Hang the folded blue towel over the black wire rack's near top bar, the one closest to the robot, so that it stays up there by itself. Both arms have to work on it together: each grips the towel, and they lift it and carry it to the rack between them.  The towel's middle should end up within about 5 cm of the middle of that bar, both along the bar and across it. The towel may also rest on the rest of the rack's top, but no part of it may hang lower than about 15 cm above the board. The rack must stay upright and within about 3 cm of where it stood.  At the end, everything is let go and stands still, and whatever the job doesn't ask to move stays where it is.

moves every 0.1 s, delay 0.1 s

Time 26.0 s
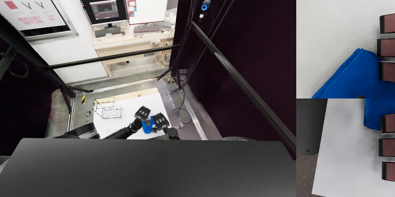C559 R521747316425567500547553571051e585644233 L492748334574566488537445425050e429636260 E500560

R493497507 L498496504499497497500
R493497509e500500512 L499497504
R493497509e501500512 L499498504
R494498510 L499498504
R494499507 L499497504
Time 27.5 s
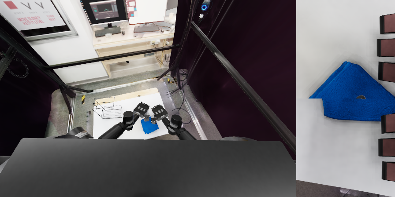C559 R519741335425566500547554570051e580641246 L490742341576565489538444426050e423638259 E500560

R494498507 L499497504
R494499506 L500498503
R494499504 L500498503
R494499503 L500499503500500500505
R494499503 L499499503500500500505
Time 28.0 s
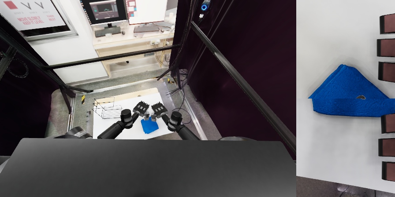C559 R519740340425566500547554570051e579639251 L489740343576565490538444426052e422638260 E500560

R495499503 L499498503
R495500502
R494500502 L500499501
R495500502 L500499502
R495500501e503501507
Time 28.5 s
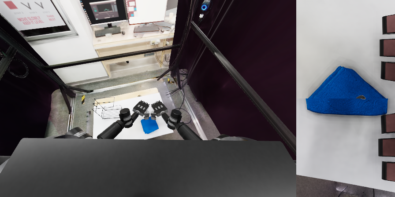C559 R519739344425566500547554570051e579638254 L489740344575565489538444426055e423638260 E500560

R495500500e504501506 L500500502
R496501500 L500499502e495502503
R496501499 Le495502502
R496501499 L499500501
R495501499 L499500501
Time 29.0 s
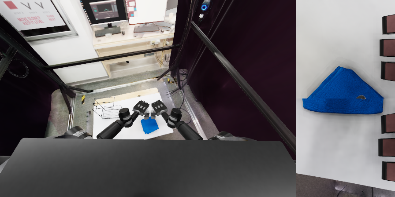C559 R518739345425566500547554570051e580638257 L489739345575565489538444426055e422638261 E500560

R496501499 L500500501
R496501499 L500499501
R496501499
R496501499
R495501498 L500500501
